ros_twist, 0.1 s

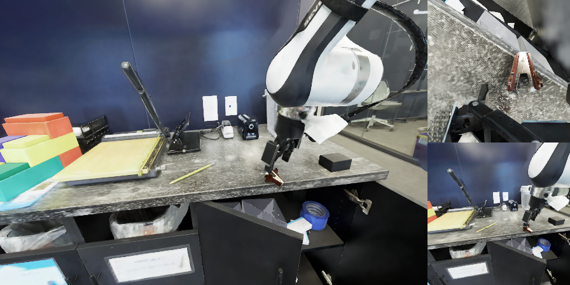R 716 130 57, 16 12 -98, -61 79 0, 89. Camera 267 319 329, 93 -1 -37, -4 -100 -6

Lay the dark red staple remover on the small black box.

twist: {linear: {x: 0.000, y: 0.000, z: 0.000}, angular: {x: 0.00, y: 0.00, z: 0.00}}
gripper: {position: 0.089}
